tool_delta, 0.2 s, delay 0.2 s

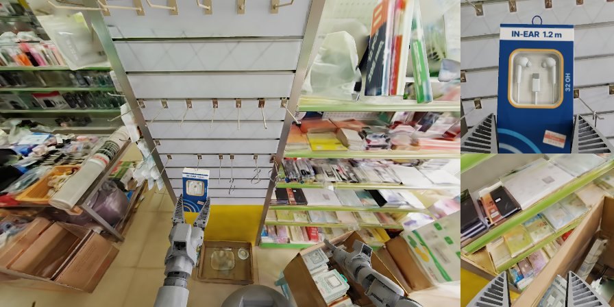R 514 908 306, 14 75 64, 84 26 -48, 69. L -138 531 342, 2 8 100, 99 12 -3, 93. Camera 1901, -1 66 75, 100 1 0

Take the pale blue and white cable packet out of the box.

R466547573475484519506 L575455547501506488497
